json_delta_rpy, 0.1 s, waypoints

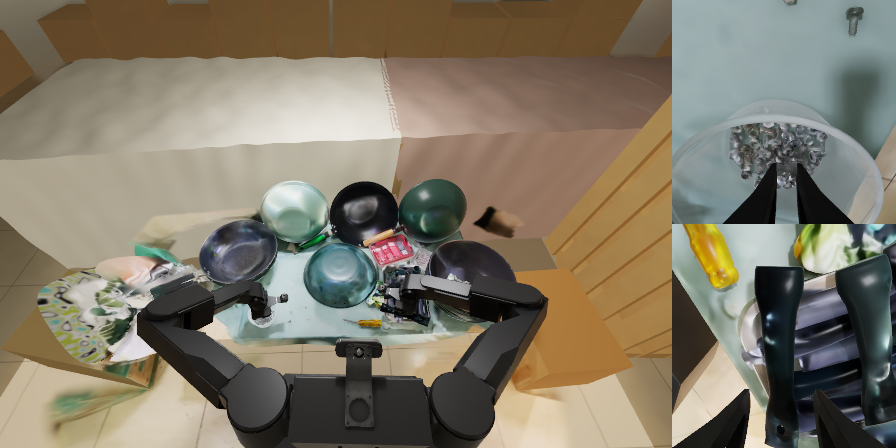R 388 -194 95, 1 1 -100, 95 -32 1, 42. L 376 336 41, 0 0 -100, -96 -27 0, 13. Camera -107 37 1171, 64 2 -77, 2 -100 -1

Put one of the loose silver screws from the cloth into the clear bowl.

{"right": {"position": {"x": -1.6, "y": -2.0, "z": -4.5}, "rotation": {"roll": -0.6, "pitch": 0.3, "yaw": -0.3}}, "left": {"position": {"x": 1.6, "y": -1.2, "z": -0.4}, "rotation": {"roll": -0.2, "pitch": -0.1, "yaw": -0.1}, "grip": 0.00}}
